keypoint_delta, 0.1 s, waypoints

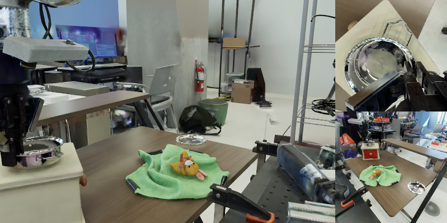R -240 175 422, 1 100 -3, -24 -3 -97, 9. Camera 315, 0 24 97, 100 0 0

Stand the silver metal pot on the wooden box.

R497502500504499532492501484
